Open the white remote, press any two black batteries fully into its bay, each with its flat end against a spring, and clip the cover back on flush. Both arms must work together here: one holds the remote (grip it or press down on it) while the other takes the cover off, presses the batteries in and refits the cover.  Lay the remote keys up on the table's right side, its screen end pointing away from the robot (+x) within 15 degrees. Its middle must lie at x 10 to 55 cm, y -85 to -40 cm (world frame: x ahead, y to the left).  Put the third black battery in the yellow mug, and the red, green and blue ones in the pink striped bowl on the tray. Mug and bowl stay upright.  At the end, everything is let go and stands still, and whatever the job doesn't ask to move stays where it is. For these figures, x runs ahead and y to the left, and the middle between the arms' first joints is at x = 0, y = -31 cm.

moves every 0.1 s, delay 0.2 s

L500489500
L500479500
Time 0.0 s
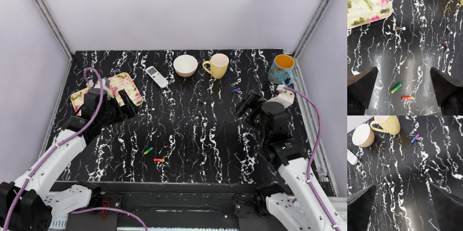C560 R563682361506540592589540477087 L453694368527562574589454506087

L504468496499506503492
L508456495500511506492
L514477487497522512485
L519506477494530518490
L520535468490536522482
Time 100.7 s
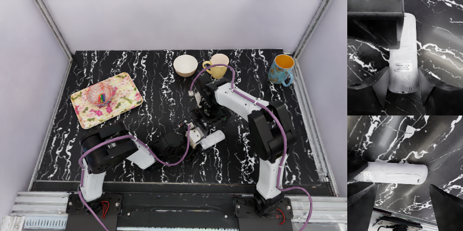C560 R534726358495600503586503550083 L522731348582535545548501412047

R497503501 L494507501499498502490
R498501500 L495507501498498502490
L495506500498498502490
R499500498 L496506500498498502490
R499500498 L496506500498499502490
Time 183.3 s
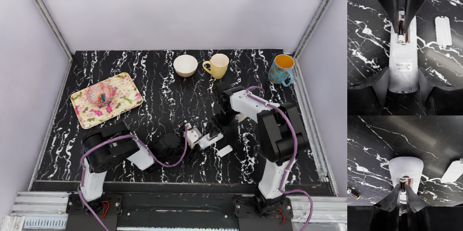C560 R536730358494600501548504413009 L521732349582535546550500413047

R499502500503500495492 L498502498
R499502501503500496492 L498502498
R499502501503500496492 L498502498
R499502501503500496492 L498502498
R499502501503500496492 L498502498
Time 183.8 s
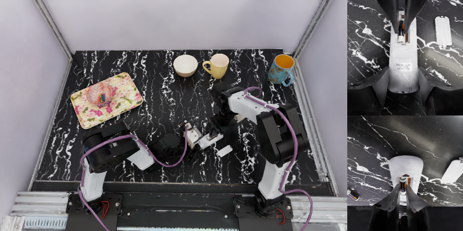C560 R535730358496600504549505413009 L521732349582535546550500413047

R499502501503500496492 L498502498
R499502501503500496492 L498502498
R499502501502500496492 L498502498
R499502501503500496492 L498502498
R499502501503500496492 L498502498
R499502501503500496492 L498502498
R499502501502501497492 L498502498
R500503501504501498492 L498502498
R499503501505500498492 L498502498
R499503501506500499492 L498502498
R499503501507500500492 L498502498
R498504501507500500492 L498502498
R498504501507500501492 L498502498
R498504501506500501492 L498502498
R498504501506500501492 L498502498
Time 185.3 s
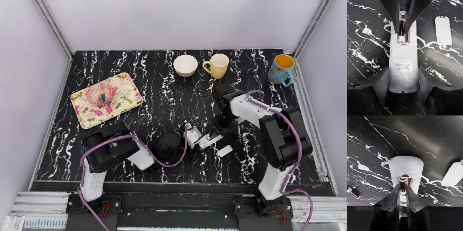C560 R536731358494599509549511413009 L521732349582535546550500413047

R498504501506500502492 L498502498
R498504500506500502492 L498502498
R498504500506500502492 L498502498
R498505500505500503492 L498502498
R498504500504500502492 L498502498
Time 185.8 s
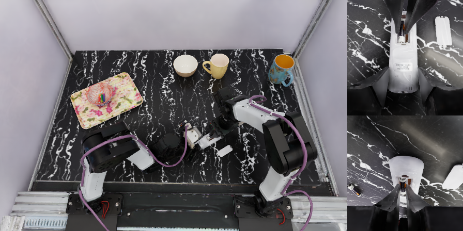C560 R536731357492598517548519414009 L521732349582535546550500413047

R498504500 L498502498
R498504500 L498502498
R498504500 L498502498
R498504500 L498502498
R498504500 L498502498
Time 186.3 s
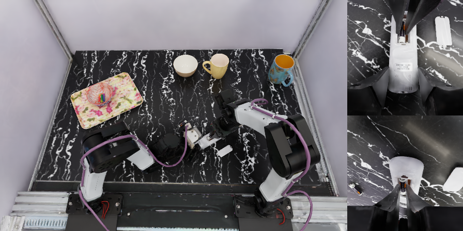C560 R536731357490598519548521415009 L521732349582535546550500413047

R498503500 L498502498
R498503500 L498502498
R498503500 L498502498
R498503500 L498502498
R498503500 L498502498
R498503500 L498502498
R498503500 L498502498
R498503501 L498502498
R497503501 L498502498
R497503502 L498502498
R496503503 L498502498
R496503503 L498502498
R496503503 L498502498
R496503503 L498502498
R496503503 L498502498
R497503503 L498502498
R497503503 L498502498
R496503503 L498502498
R496503503 L498502498
R497503503 L498502498
R496503503 L498502498
R496503503 L498502498
R497503503 L498502498
R497503503 L498502498
R496502504 L498502498
R496501505 L498502498
R496500507502500501492 L498502498
R496499508 L498502498
R496499508 L498502498
R496499508 L498502498
R496499508 L498502498
R496499508 L498502498
R496500507 L498502498
R497500506 L498502498
R497501505501500501492 L498502498
R498501504500500500492 L498502498
R498501504 L498502498
R498501504 L498502498
R498501504 L498502498
R498501504 L498502498
R498501504 L498502498
R498501504 L498502498
R498501504 L498502498
R498501504 L498502498
R498501504 L498502498
R498501504 L498502498
R498501504 L498502498
R498501504 L498502498
R498501504 L498502498
R498502504501500501492 L498502498
R498502503501499502492 L498502498
R498502503502499503492 L499502498
R499503503502498504492 L498502498
R499503503503498505492 L498502498
R499503503503498505492 L498502498
R499504503503498505492 L498502498
R499504502503498504492 L498502498
R499504502503498503492 L498502498
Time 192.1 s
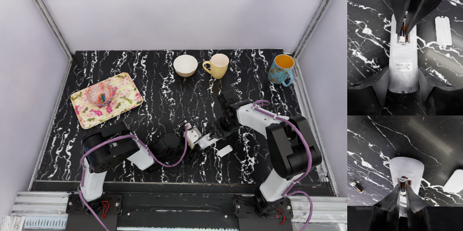C560 R536731358486597520548524416009 L521732349582535546550500413047

R499504502502499502492 L498502498
R499504502 L498502498
R499504502 L498502498
R499504502 L498502498
R499504502 L498502498
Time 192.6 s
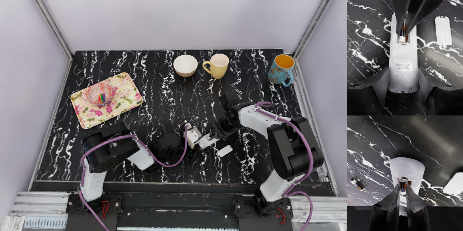C560 R536731358483596521548527416009 L521732349582535546550500413047

R499504502 L498502498
R499503502 L498502498
R499504502 L498502498
R499504502 L498502498
R499504502 L498502498
R499504502 L498502498
R499504502 L498502498
R499503502501499500514 L498502498
R499504502501499500505 L498502498
R499503502 L498502498
R499503503 L499502498
R499503503 L499502498
R499503503 L499502498
R499501503 L499502498
R498499504 L499502498
R498497504 L499502498
R498495505501500500500 L499502498
R498493505500500500506 L499502498
R497490505499500499506 L499502498
R496488504495501496505 L499502498
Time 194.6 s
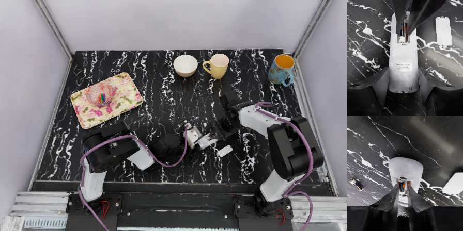C560 R536731357483596521548526416013 L521732349581535547550500413047

R495486503492501493505 L499502498
R495485502490501490505 L499502498
R494483501490501489500 L498502498
R490483496489501491500 L499502498
R486482491487500493500 L499502498
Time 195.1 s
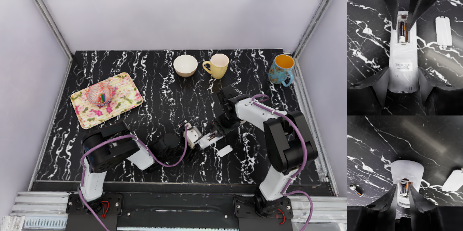C560 R538730360494599513549514414018 L521732349581534547550500413047

R487483491490500496500 L499502498
R488485492493500500500 L499502498
R488486492496500502500 L498502498
R487487494498500504500 L499502498
R485487498500500504500 L499502498
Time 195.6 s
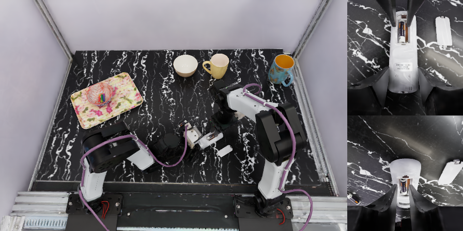C560 R538729358504600502549499413018 L521732349581534547550500413047

R484487499500500505500 L499502498
R485487500501499505500 L499502498
R488489500501500505500 L498502498
R492493499500500504500 L499502498
R495495499 L499502498
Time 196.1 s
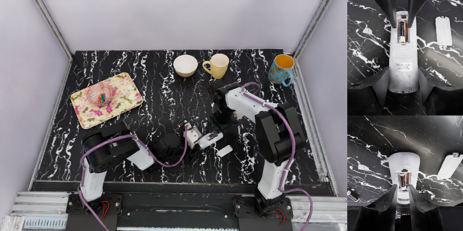C560 R535727358503600501549499413018 L521732349581534547550500413047

R497495501 L499502498
R498496502 L499502498
R499496502 L499502498
R500497501 L499502498
L499502498
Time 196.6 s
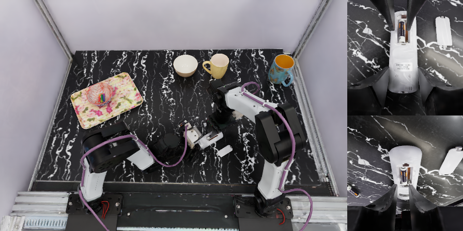C560 R534726357500600500549500413018 L521732349581534547550500413047

L499502498
L498502498
R501502500 L499502498
R501502500 L499502498
R501502500 L499502498
R501502500 L499502498
L499502498
L499502498
L499502498
R502503499501500500491 L499502498
R503505498501500500491 L498502498
R505506498502500500489 L499502498
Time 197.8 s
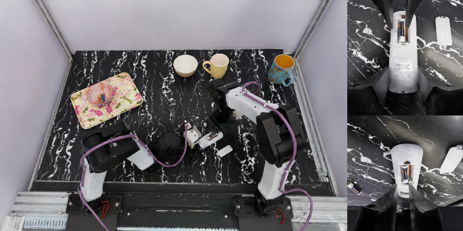C560 R534726358500600501549501413017 L521732349581534547550500413047

R506507496503499500495 L499502498
R505505498 L499502498
R504503500 L498502498
R503505502 L499502498
R504508501 L499502498
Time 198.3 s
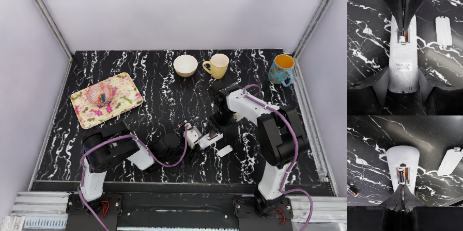C560 R535727357499600503549503413002 L521732349581535547550500413047

R504510500 L499502498
R505512499 L499502498
R505510500 L499502498
R505509500 L499502498
R505510500499500498500 L499502498
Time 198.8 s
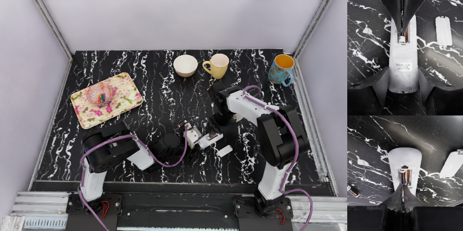C560 R535728357499600504549504413002 L521732349581535547550500413047

R505513500 L499502498
R504515501 L499502498
R504516503 L499502498
R504516502499501497500 L499502498
R504514501 L499502498
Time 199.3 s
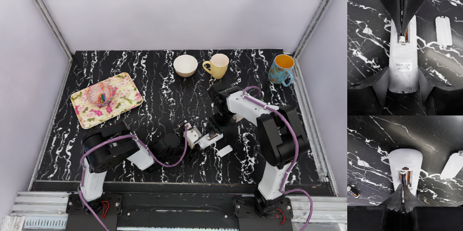C560 R534729357499600504549504413002 L521732349581535547550500413047

R505511501 L499502498
R505512501 L499502498
R505512501 L499502498
R505511501 L499502498
R505511501 L499502498
R505508499 L499502498
R504501498 L499502498
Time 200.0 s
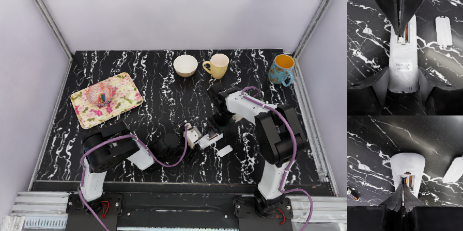C560 R534730358499600504549504413002 L521732349581535547550500413047

R502494498499500499500 L499502498
R501488497 L499502498
R501481496 L499502498
R500481498 L499502498
R500482498 L499502498
R498482499 L499502498
R496482500 L499502498
R495482500 L499502498
R494482500 L499502498
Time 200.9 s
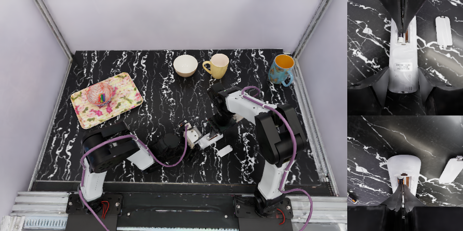C560 R536730357503600503549502413001 L521732349581535547550500413047

R494484500501500503500 L499502498
R495488499 L499502498
R496491498 L499502498
R496494499 L499502498
R497497500 L499502498
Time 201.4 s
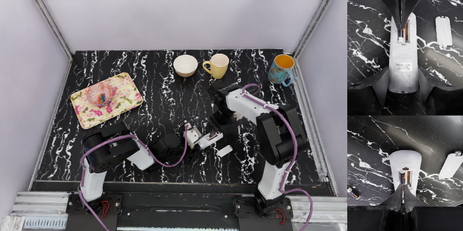C560 R535727357502600504549502413001 L521732349581535547550500413047

R497499500 L499502498
L499502498
L499502498
L499502498
L499502498
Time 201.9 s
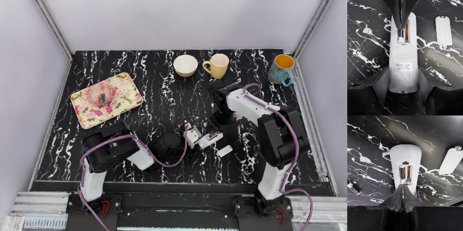C560 R534726357500600504549503413001 L521732349581535547550500413047

L499502498
L499502498
L499502498
L499502498
L499502498
R500490501 L499502498
R500480502 L499502498
R487463511499497501500 L499502498
R476452517497494502500 L499502498
R457460527494490503507 L499502498
R447483528488486502507 L499502498
R447524523483485499517 L499502498
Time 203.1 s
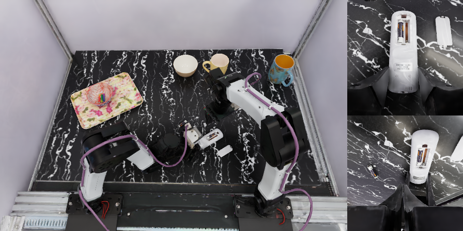C560 R527708368494599513551514415002 L521732349581535547550500413047

R451550519482485499514 L499502498
R471561506485488498516 L499502498
R486560499489492498508 L499502498
R498548494493495498505 L499502498
R500541496496496500500 L499502498
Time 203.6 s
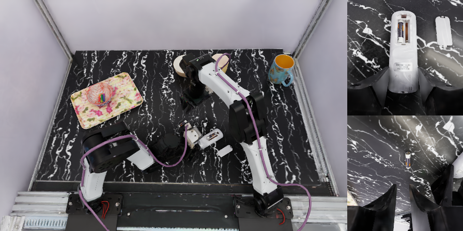C560 R508720378492600498562504422025 L521732349581535547550500413047

R500534497497497499500 L499502498
R501529496496497499500 L499502498
R501523497496497499500 L499502498
R502521495496497499500 L499502498
R503521494496498498500 L499502498
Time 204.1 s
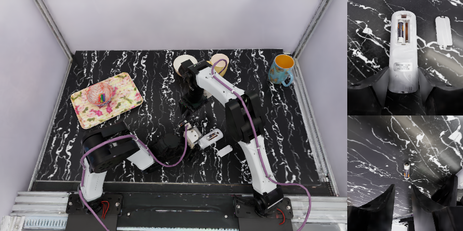C560 R508724379491600499563505423025 L521732349581535547550500413047

R503521494496498498500 L499502498
R503519494495498498500 L499502498
R502514496497498499500 L499502498
R501506498 L499502498
L499502498
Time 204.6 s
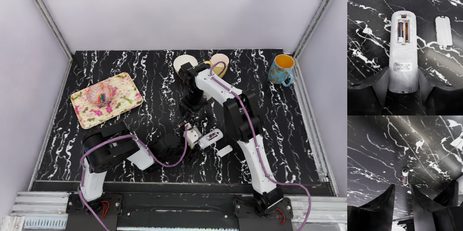C560 R508730377493600495565501424025 L521732349581535547550500413047

R500495501 L499502498
R500495501 L499502498
R500495501 L499502498
R500495501 L499502498
R500495501 L499502498
R500495501 L499502498
R500495501 L499502498
R500495501 L499502498
R500495501 L499502498
R500499500 L499502498
R500504500500501500500 L499502498
R500508499 L499502498
R500511500 L499502498
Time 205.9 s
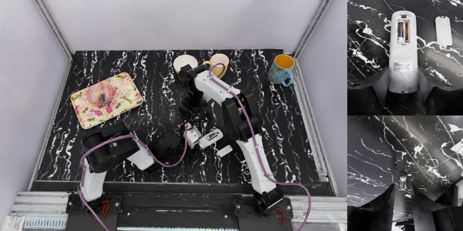C560 R508731377493600494565501424025 L521732349581535547550500413047

R500513500501502500500 L499502498
R499514501 L499502498
R499514501 L499502498
R498513503 L499502498
R498509503 L499502498
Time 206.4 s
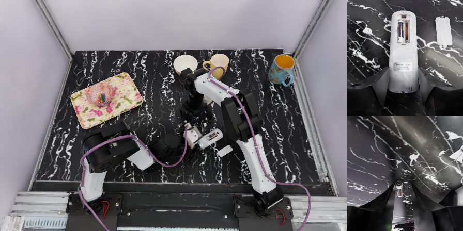C560 R509736376493600494565500424025 L521732349581535547550500413047

R498508502 L499502498
R499508502 L499502498
R499509502 L499502498
R499508502 L499502498
R499508502 L499502498
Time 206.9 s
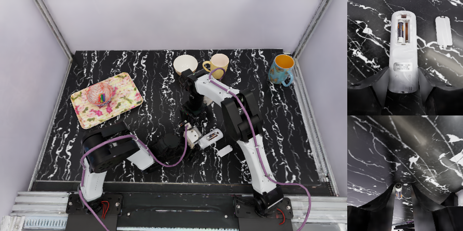C560 R509736376493600494565501424025 L521732349581535547550500413047

R499508502500502500474 L499502498
R499508502500501500474 L499502498
R499508502500501500483 L499502498
R499508502500501500491 L499502498
R499508502500501500492 L499502498
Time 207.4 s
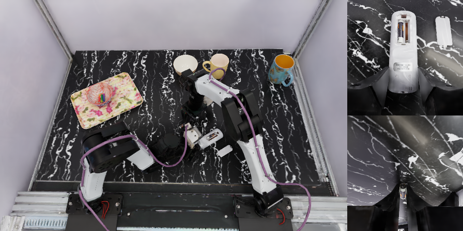C560 R509736376492600494564501423009 L521732349581535547550500413047

R499508502500501500492 L499502498
R499508502 L499502498
R499508502 L499502498
R499508502 L499502498
R499508502 L499502498
R499508502 L499502498
R499508502 L499502498
R499508502 L499502498
R499508502 L499502498
R499508502 L499502498
R499508502 L499502498
R499508502 L499502498
R499508502 L499502498
R499508502 L499502498
R499496502 L499502498
R499485502 L499502498
R504465499501501498491 L499502498
R509444497502501497492 L499502498
R527430487506504492491 L499502498
R546420476509506487491 L499502498
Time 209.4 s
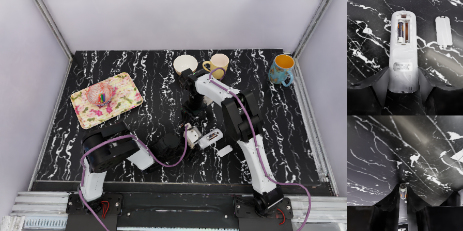C560 R509734377492600495563501422009 L521732349581535547550500413047

R566432464513509482492 L499502498
R580451457515512477491 L499502498
R582488458514513476492 L499502498
R576512468515513477492 L499502498
R554524486513509483491 L499502498
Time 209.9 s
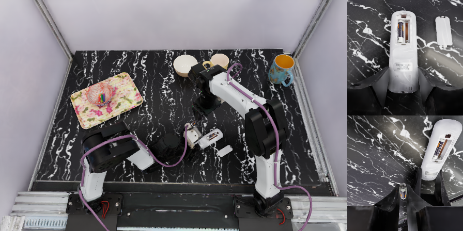C560 R530714360512599509555501416009 L521732349581535547550500413047

R535525500511507488491 L499502498
R517518512509504493492 L499502498
R510515513507503496491 L499502498
R508507510505502497491 L499502498
R508503506502501497492 L499502498
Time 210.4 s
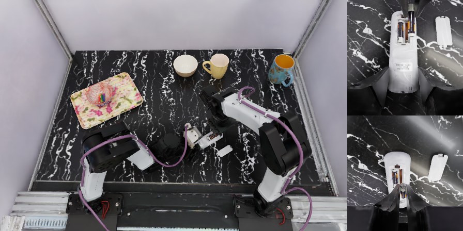C560 R539724357522596517550504413009 L521732349581535547550500413047

R509500504501501496492 L499502498
R510499502500501496492 L499502498
R510499501499501495491 L499502498
R511499500499501495491 L499502498
R510499500499500496491 L499502498
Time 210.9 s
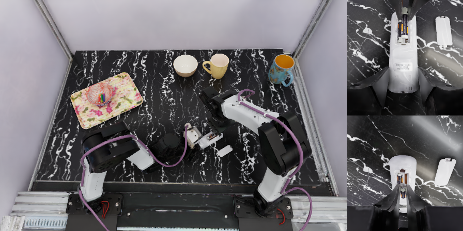C560 R539725358522596520549506413009 L521732349581535547550500413047

R507499500499500497491 L499502498
R504499498498500498492 L499502498
R502500497 L499502498
R500499498 L499502498
L499502498
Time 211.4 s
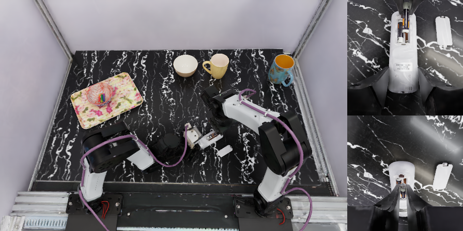C560 R542725358526595519548504413009 L521732349581535547550500413047

R498497502 L499502498
R498497503 L499502498
R498498502 L499502498
L499502498
L499502498
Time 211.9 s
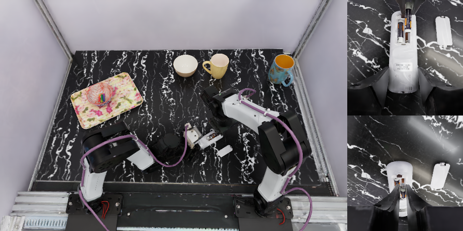C560 R542725358526595518548504413009 L521732349581535547550500413047

L499502498
R499503500 L499502498
R499506500 L499502498
R499508500500499500491 L499502498
R499511500 L499502498
R498513500 L499502498
R499514499 L499502498
R500513498 L499502498
R500511496 L499502498
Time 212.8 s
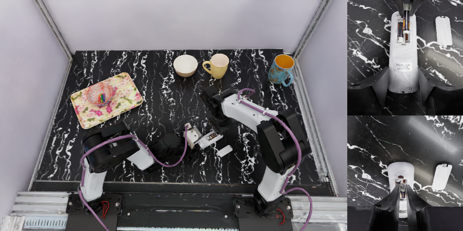C560 R541726359526595519549504413009 L521732349581535547550500413047

R500509496 L499502498
R501508496 L499502498
R500509495 L499502498
R498510494498500501491 L499502498
R496509494497500503491 L499502498
R495507495497500504491 L499502498
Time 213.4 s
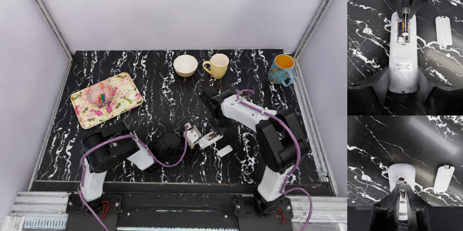C560 R541728358526595518549503413009 L521732349581535547550500413047

R495506495497500504491 L499502498
R495505495498500504491 L499502498
R496505496498500503491 L499502498
R497505496498500503491 L499502498
R498505496 L499502498
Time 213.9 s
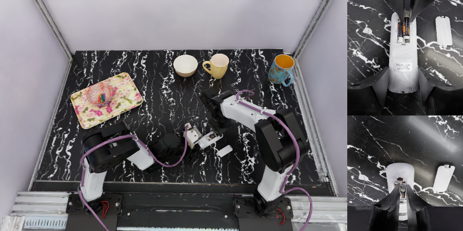C560 R541728358524595517549503413009 L521732349581535547550500413047

R498504496 L499502498
R498504497 L499502498
R499502498 L499502498
R499502499 L499502498
R499501498 L499502498
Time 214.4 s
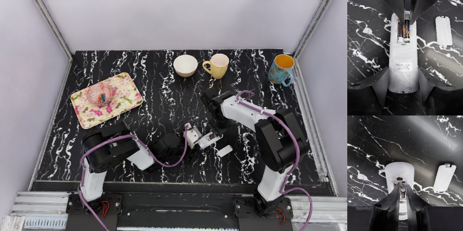C560 R540729358523596516549503413009 L521732349581535547550500413047

R499501498 L499502498
R498500498 L499502498
R498500499 L499502498
R499500499 L499502498
L499502498
L499502498
L499502498
R499500499500500500514 L499502498
R499500499500500500506 L499502498
R500500500500500500505 L499502498
R502500501 L499502498
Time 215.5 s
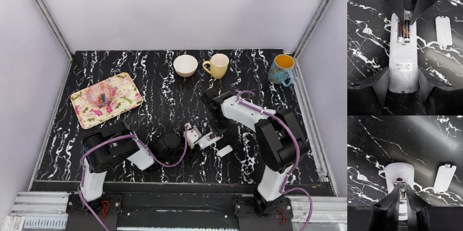C560 R539729357521597515549503413017 L521732349581535547550500413047

R503500502 L499502498
R502500502 L499502498
R503500502 L499502498
R502495502 L499502498
R503490502 L499502498
R502490502 L499502498
R503490502 L499502498
R500492500500500499500 L499502498
R497493500500500501500 L499502498
R494495499500500502500 L499502498
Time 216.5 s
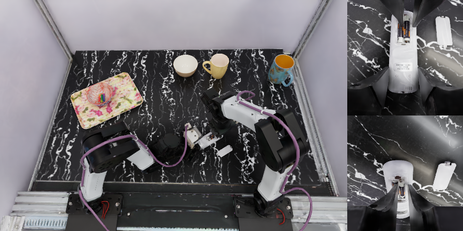C560 R540729357521597514549502413015 L521732349581535547550500413047

R492497498499500503500 L499502498
R492497498499500503500 L499502498
R492497498499500503500 L499502498
R493497498 L499502498
R494497499 L499502498
R494500499 L499502498
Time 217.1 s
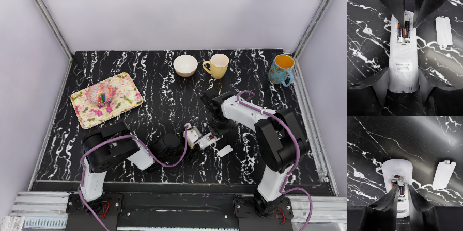C560 R539729356520597514549502413015 L521732349581535547550500413047

R494503499 L499502498
R495503500 L499502498
R496503500 L499502498
R496502500 L499502498
R497502500 L499502498
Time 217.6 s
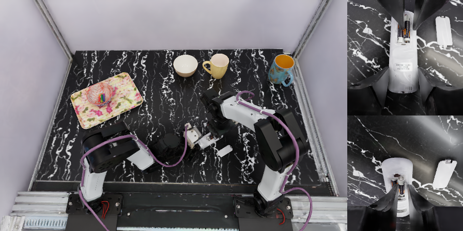C560 R538730356520597513549502413015 L521732349581535547550500413047

R497502499 L499502498
R497502499 L499502498
R497502499 L499502498
R497502499 L499502498
R497502499 L499502498
R498502499 L499502498
R498501499 L499502498
R498501499 L499502498
R498501499 L499502498
R498501499 L499502498
L499502498
L499502498
L499502498
L499502498
R499498500 L499502498
R499495500 L499502498
R500491500 L499502498
R500488500 L499502498
R499487500 L499502498
R498486501 L499502498
R498486501 L499502498
R498486501 L499502498
R498486501 L499502498
R498486501 L499502498
R499487501 L499502498
R504489504 L499502498
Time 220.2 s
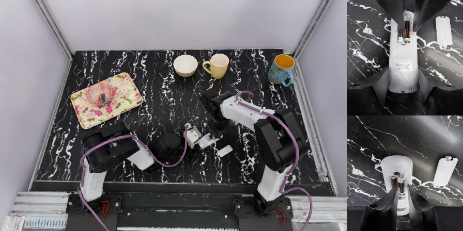C560 R536729355517598512549502413015 L521732349581535547550500413047

R506492504 L499502498
R506494503 L499502498
R504495504 L499502498
R503497504 L499502498
R503499504 L499502498
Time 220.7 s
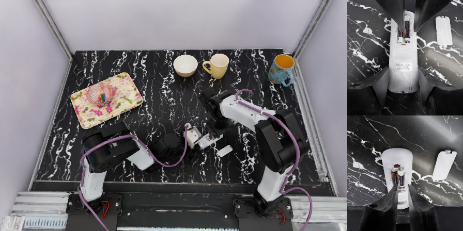C560 R536727355517598512549502413015 L521732349581535547550500413047

R503500503 L499502498
R503500503 L499502498
R502500502 L499502498
R501500502 L499502498
L499502498
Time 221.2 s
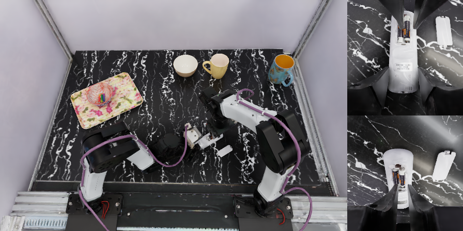C560 R537726355518597513549502413015 L521732349581535547550500413047

L499502498
L499502498
R500503501 L499502498
R500506501 L499502498
R500506501 L499502498
R499506501 L499502498
R500508500 L499502498
R500511500 L499502498
R500514499 L499502498
